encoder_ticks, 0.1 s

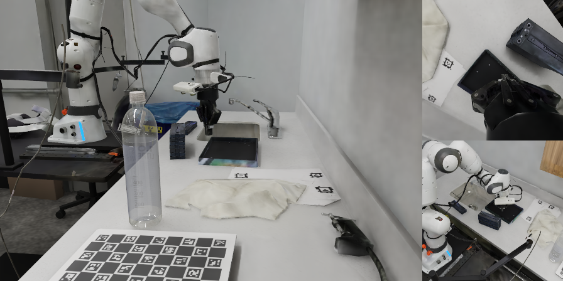R joints 10 15 -24 -134 12 150 -62, 505 -131 88, 2 -1 -100, -63 78 -2, 5. Camera 635 -1264 387, -10 95 -28, 99 11 -1
2167,2215,1777,519,2184,3752,1348,5

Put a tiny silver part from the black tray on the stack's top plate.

2191,2083,1725,429,2089,3708,1516,0
